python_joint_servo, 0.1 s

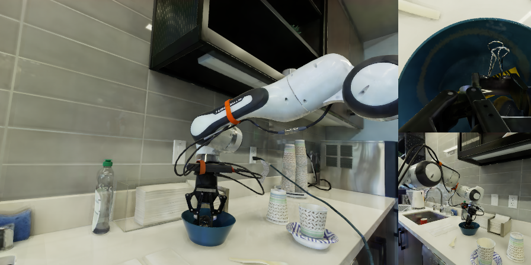R joints 10 46 -9 -70 18 100 40, 681 101 51, -26 21 -94, 67 74 -2, 32. Camera 232 538 287, 76 -65 8, -66 -75 7
arm.servo_j([0.166, 0.798, -0.153, -1.217, 0.323, 1.747, 0.707])
arm.gripper.move(0.032)

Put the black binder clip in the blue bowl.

arm.servo_j([0.158, 0.781, -0.148, -1.241, 0.348, 1.750, 0.689])
arm.gripper.move(0.000)
